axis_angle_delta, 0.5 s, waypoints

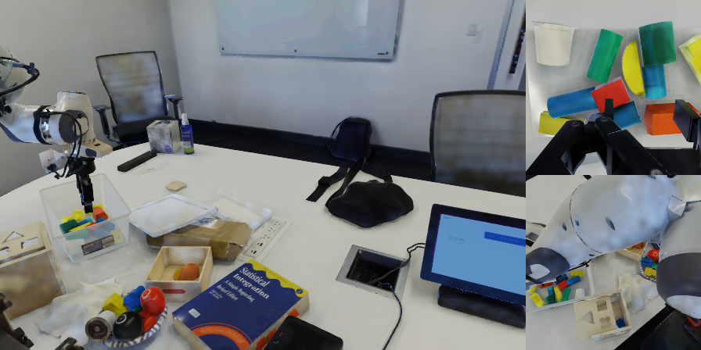R 603 390 86, -15 2 -99, 48 88 -6, 60. Camera 38 -536 631, 79 43 -44, 46 -89 -3

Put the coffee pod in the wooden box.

position: -8.3 -5.9 -1.5; rotation: -0.41 0.86 -0.32 15.5; gripper: 6.0
